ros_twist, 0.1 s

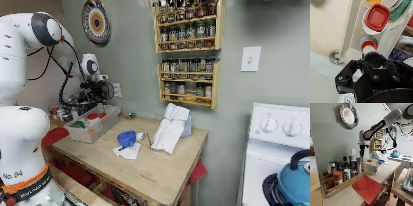R 555 308 158, 0 0 -100, -49 87 0, 50. Camera -91 -590 519, 78 51 -35, 52 -85 -8

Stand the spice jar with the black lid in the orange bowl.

twist: {linear: {x: 0.010, y: 0.011, z: -0.073}, angular: {x: 0.00, y: 0.00, z: 0.00}}
gripper: {position: 0.010}
